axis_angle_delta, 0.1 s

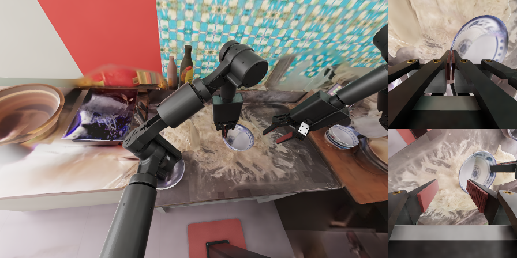R 419 -50 247, 11 20 -97, 49 84 23, 58. L 477 113 175, -2 -23 -97, -8 -97 23, 2. Camera 163 332 691, 55 -14 -82, -10 -99 10

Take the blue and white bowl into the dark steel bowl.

right position: -0.1 -0.2 0.3; rotation: 0.67 -0.74 -0.07 0.2; gripper: 6.0
left position: 0.0 0.0 0.0; gripper: 0.0
